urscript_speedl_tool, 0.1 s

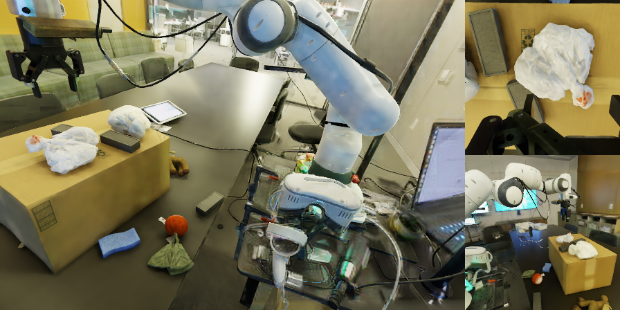R -419 235 573, 0 100 0, -48 0 -88, 78. Camera 691, 8 52 85, 99 -15 0

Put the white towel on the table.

speedl(in_tool([0.012, 0.018, 0.274, 0.00, 0.01, 0.07]), a=5)
rq_move(21)
